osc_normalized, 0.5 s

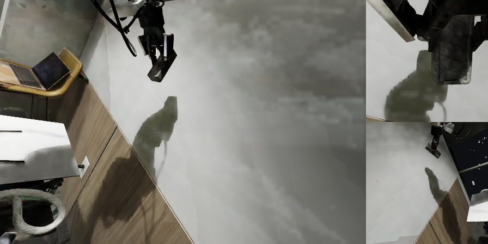R 532 -51 502, 64 -26 -72, 2 -94 35, 50. Camera 170 -483 513, 83 50 -24, 55 -63 55

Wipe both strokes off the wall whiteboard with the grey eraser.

[-0.320, 0.112, -0.318, 0.083, 0.347, -0.077, 0.79]
